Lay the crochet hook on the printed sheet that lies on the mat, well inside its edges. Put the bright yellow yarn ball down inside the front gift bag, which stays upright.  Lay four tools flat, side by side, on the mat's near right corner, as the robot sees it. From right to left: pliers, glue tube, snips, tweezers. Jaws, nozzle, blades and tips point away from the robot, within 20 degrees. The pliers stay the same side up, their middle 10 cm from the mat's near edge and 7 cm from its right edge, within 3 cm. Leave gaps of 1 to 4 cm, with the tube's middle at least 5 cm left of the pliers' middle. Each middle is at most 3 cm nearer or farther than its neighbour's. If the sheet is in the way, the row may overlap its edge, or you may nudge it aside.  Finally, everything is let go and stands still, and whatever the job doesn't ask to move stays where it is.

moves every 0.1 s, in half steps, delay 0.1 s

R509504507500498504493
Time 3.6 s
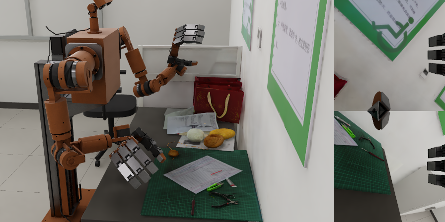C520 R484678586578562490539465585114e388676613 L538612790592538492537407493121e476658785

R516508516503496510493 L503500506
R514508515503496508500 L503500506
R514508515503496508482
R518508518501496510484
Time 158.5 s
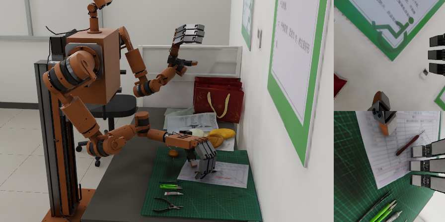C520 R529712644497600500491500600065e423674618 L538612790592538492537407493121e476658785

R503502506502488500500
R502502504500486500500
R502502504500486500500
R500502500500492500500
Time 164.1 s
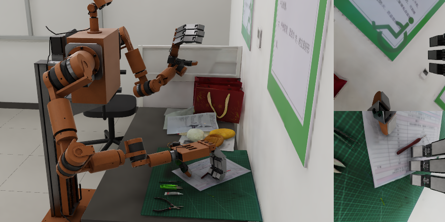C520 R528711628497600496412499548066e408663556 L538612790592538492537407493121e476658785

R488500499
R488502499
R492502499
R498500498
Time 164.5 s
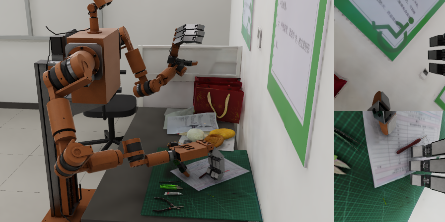C520 R526711628497600496412500548065e407663555 L538612790592538492537407493121e476658785

R500490500
R500482500
R498476502
R498472502
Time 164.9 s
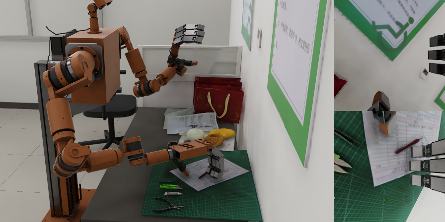C520 R526709628497600495412500547065e406663555 L538612790592538492537407493121e476658785

R498472502
R500474502
R500484500
R500494500
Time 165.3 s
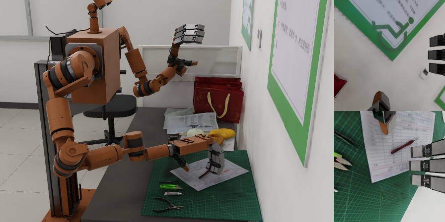C520 R526704628497600496412500547065e406661553 L538612790592538492537407493121e476658785

hold
hold
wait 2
R496496496500508500500
R493492491500514500500
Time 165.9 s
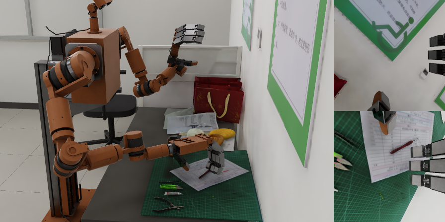C520 R526704628497600496412500548065e406661553 L538612790592538492537407493121e476658785

R487486489502518500500
R485482488502522500500
R485484488502524500500
R484484486502524500495
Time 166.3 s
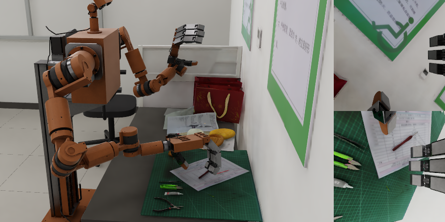C520 R523700625497600496422500562065e404661553 L538612790592538492537407493121e476658785

R484482486502524500495
R484482486502524500500
R485482488500524498500
R485482488500524498500e477526543
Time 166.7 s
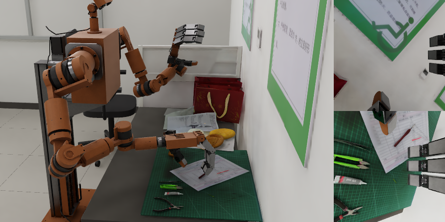C520 R520697622498600497432501573060e401664557 L538612790592538492537407493121e476658785

R485482488502524500500e475526547
R482482486502526500494
R484482486502526500494
R485482488502524498500
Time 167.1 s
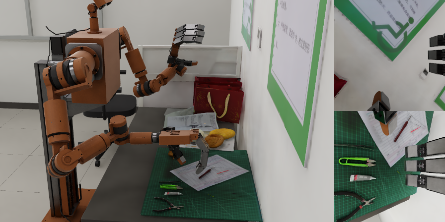C520 R517693619498600497446501584054e397669566 L538612790592538492537407493121e476658785

R491488493502514498500
R489492491500512500500
R484488486500518500500
R482486484502522500500e480516553
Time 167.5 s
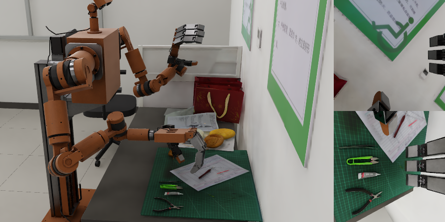C520 R515691616498600498457501590054e396672573 L538612790592538492537407493121e476658785

R489490489502516500500e481514546
R487496487500512500500
R482500482500512498500
R479500478500514498500
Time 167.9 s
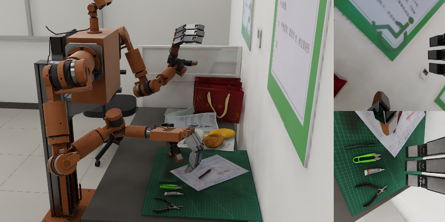C520 R512689613499600498468501595054e392674580 L538612790592538492537407493121e476658785

R480500480500514500500
R480500480500514500500
R484500484500512500500
R484500484500510500500e476502523
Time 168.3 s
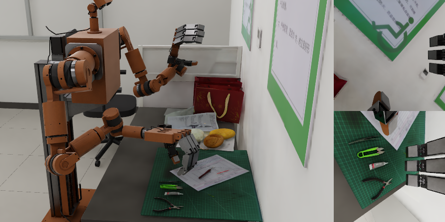C520 R508689609499600498478501598054e389674583 L538612790592538492537407493121e476658785

R484500484502508500500e474500521
R484502484502508500500
R486502485500508500500
R487500487500508498500
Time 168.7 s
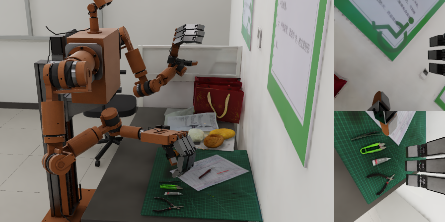C520 R504689606499600499484501599054e386674586 L538612790592538492537407493121e476658785

R489500489500506498500
R489502489500506500500
R491502491500506500500e486500518
R493500493e484500520
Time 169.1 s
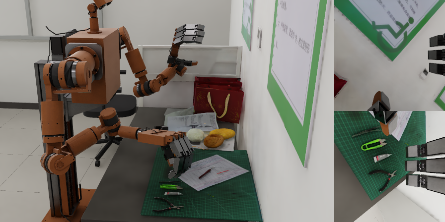C520 R502689603500600499489501599054e384674587 L538612790592538492537407493121e476658785

R493500493500504500500
R493502493
R495500494500504500500
R495500494
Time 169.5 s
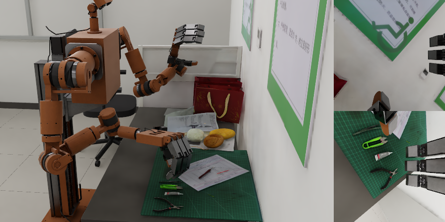C520 R501689602500600499491501600054e382674590 L538612790592538492537407493121e476658785

R496500496
R496502496500504500500
R495500494e488500517
R496500496e486498516
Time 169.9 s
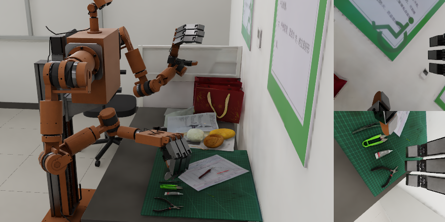C520 R500689601500600499493501600054e381674590 L538612790592538492537407493121e476658785

R496502496
R496500496500502500500
R496500496
R496500496500504500500
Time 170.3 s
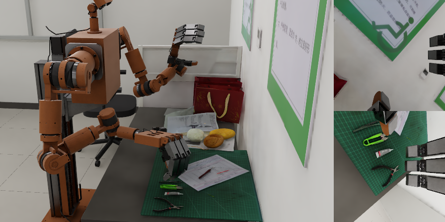C520 R499689600500600499494501600054e379674592 L538612790592538492537407493121e476658785

R498500496
R498500496
R496500496e487498513
R496500496500502500500e486498518
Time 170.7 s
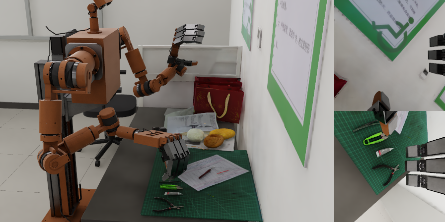C520 R498689600500600499496501600054e379674593 L538612790592538492537407493121e476658785

R496502498
hold
hold
hold
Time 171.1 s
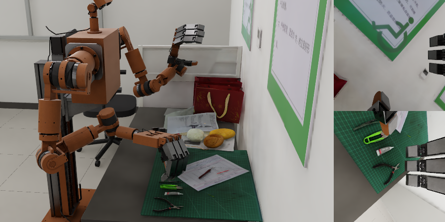C520 R498689599500600499497501600054e377673595 L538612790592538492537407493121e476658785

hold
L503508492504502504491
L506518485509502505491
L507516489508502503500e473526525
L507516487509502505495e468532534
L509522487511502507500
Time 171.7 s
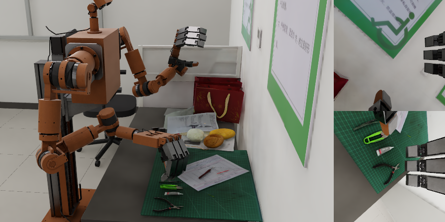C520 R498689599500600499497501600054e377673595 L540615788591540493539409488110e474660787

L510524485513504507500
L510522483511504507500
L510522483511502507500e482514522
L509518487511502505500e481516524
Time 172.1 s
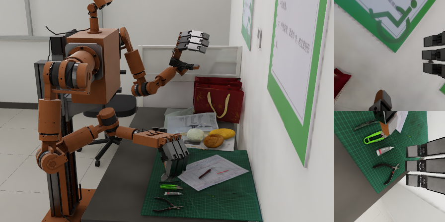C520 R498689599500600499497501600054e377673595 L542619784589545494543412480109e472662791

L507520487511502505500
L508520485511504505500
L510522483511504507500
L510522485511502507500
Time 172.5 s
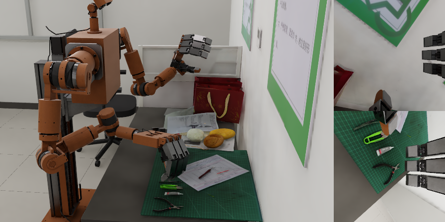C520 R498689599500600499497501600054e377673595 L543624781587549496546416473109e470664794

L508520485511502505500
L508520485511504505500
L510520483511504507493
L510520483511502507493
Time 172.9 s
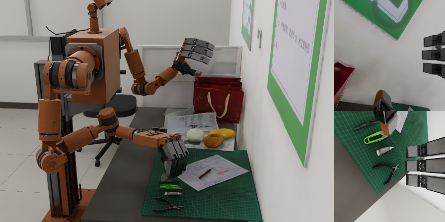C520 R498689599500600499497501600054e377673595 L545628778585553498549420465104e470664795

L510522485511502505500
L510522485511502505500
L508522483513504507500
L508520485511504507500
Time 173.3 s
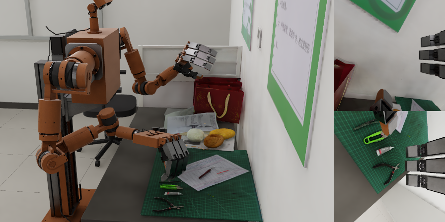C520 R498689599500600499497501600054e377673595 L547633774583556501551425458101e471663796

L510518485511502505500
L510520485511502505500
L510522485511502507500
L510522483513504507500
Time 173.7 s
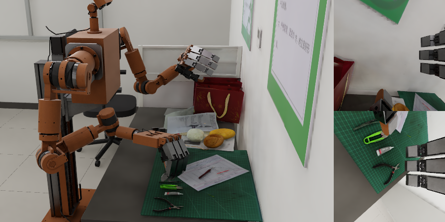C520 R498689599500600499497501600054e377673595 L549637771580560504554431451101e472663797

L510520483513504507500
L508520485511502505500
L508520485511502505492
L510520485511502507492
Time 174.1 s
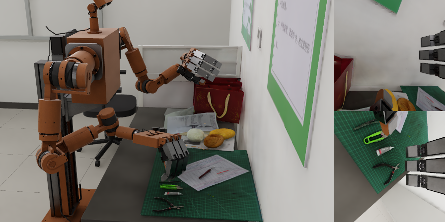C520 R498689599500600499497501600054e377673595 L551642767577563507555439443091e473662798

L510520485511502507500
L510522483511504505500
L510522485511504505500
L508520485511502507500
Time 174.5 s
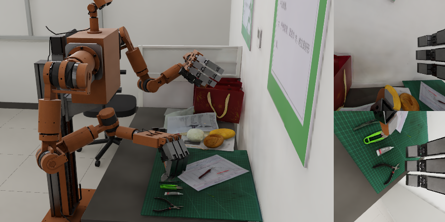C520 R498689599500600499497501600054e377673595 L553646764575565510556445438092e474661799

L508520485511502507500
L510520485511504505500
L510520485511504505500
L510520485513502507500
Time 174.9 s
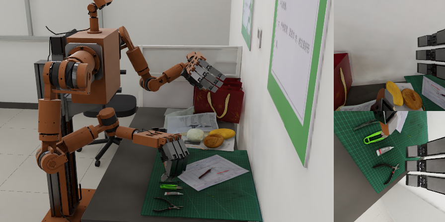C520 R498689599500600499497501600054e377673595 L555651760572568514557453432092e477659799

L510522483513502507500
L510520485511502505500
L508520485511502505493
L510520485511504505493
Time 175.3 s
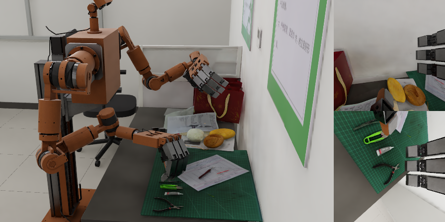C520 R498689599500600499497501600054e377673595 L557654757570569518558461428088e478657799

L510520485511504507500
L510520485511502507500
L510520483511502505500
L510520485511502505500
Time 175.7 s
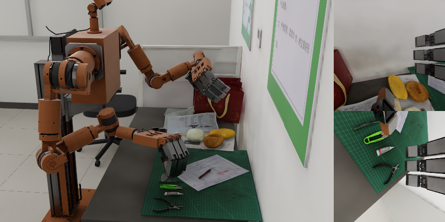C520 R498689599500600499497501600054e377673595 L559659754567571522557469424085e481655799

L510520485511504507496
L510520483511504507500
L510520483511502505500
L510520485513502505500
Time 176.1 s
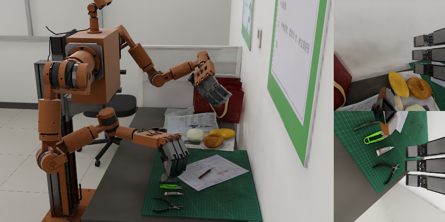C520 R498689599500600499497501600054e377673595 L561663751564572526557478421080e484652798

L510520485513504507500
L508518485511504505500
L508518485511502505500
L510520483511502505500
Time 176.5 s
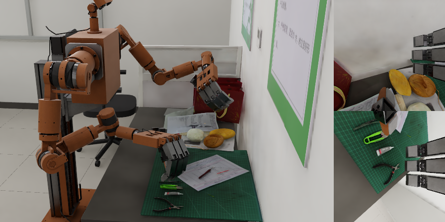C520 R498689599500600499497501600054e377673595 L563668748562572531556487418079e487648797

L510520483511502505500
L510520485511502505500
L510522485511504505500
L510520485509504505500
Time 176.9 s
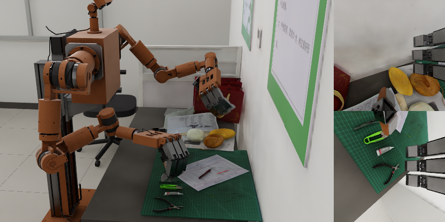C520 R498689599500600499497501600054e377673595 L564672744560572536555496416080e489644795

L509520487507502505496
L507520489
L505520493504500502500
L505520493
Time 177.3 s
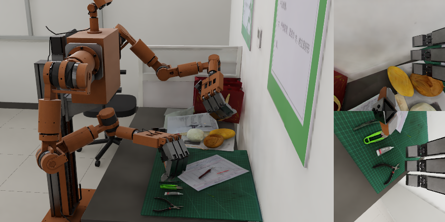C520 R498689599500600499497501600054e377673595 L566677742558572538554501416075e492641793

L505516493
L503514494502500502500
L503514494
L506512495
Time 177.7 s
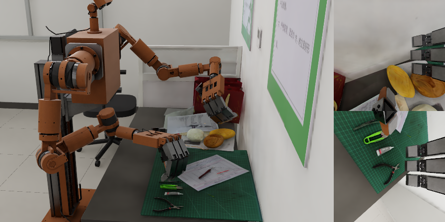C520 R498689599500600499497501600054e377673595 L567680741558572539554503416075e492640793

L504512496502500500500
L504510496
L502508496
L502506498
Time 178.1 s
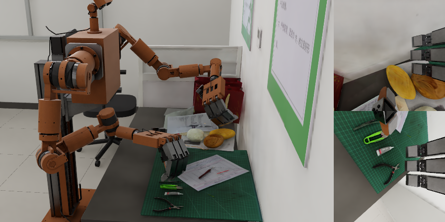C520 R498689599500600499497501600054e377673595 L568683740558571540553504416075e492640792

L502508498
L502508498
L502506498
L502506498
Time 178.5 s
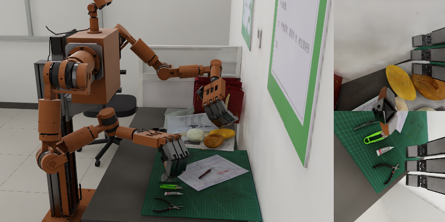C520 R498689599500600499497501600054e377673595 L568684739558571540553504416075e492640792

L502506498
L500504500
L500504500
L502504498
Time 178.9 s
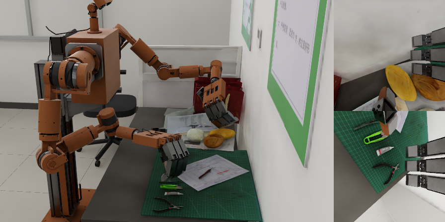C520 R498689599500600499497501600054e377673595 L568685739558571540553503416075e492640792

L502504498
L500504500
L502504500
L502506498
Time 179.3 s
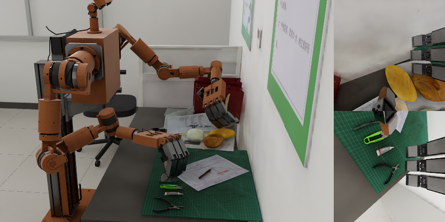C520 R498689599500600499497501600054e377673595 L568686739558571540553504416075e492639792

L500506498
L500504498
hold
hold
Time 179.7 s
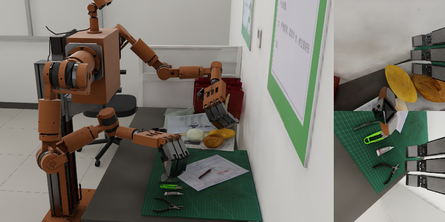C520 R498689599500600499497501600054e377673595 L569687739558571540554503416075e493639792

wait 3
L510508501
L521514504500498502500
L517510504
L514510502
L518516502500498500500
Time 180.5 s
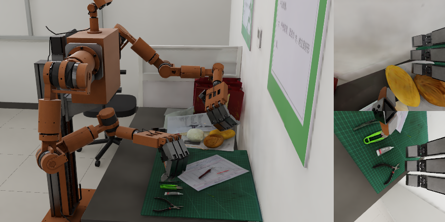C520 R498689599500600499497501600054e377673595 L571690738557572540554504416075e495636791

L521520504502496500500
L521520504502496500500
L521518504500496500500
L512510503
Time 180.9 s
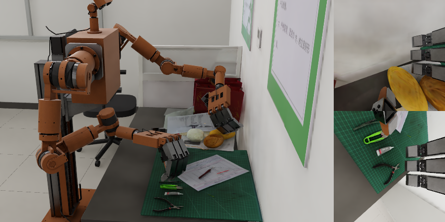C520 R498689599500600499497501600054e377673595 L575694739556571542555505417075e497631791

L506512503
L506518501
L506518501
L506514501
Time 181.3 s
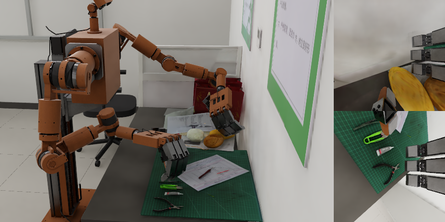C520 R498689599500600499497501600054e377673595 L577697739556571542556505417075e500626791

L504514502
L504512502500498502500
L504512502
L504508502
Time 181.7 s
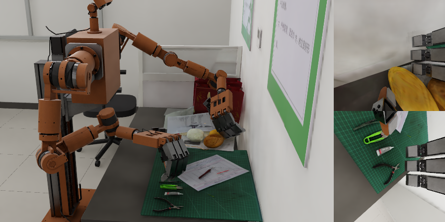C520 R498689599500600499497501600054e377673595 L578700740555571543557505418075e502620792

L502508502
L502510500
L502510500
L500512500
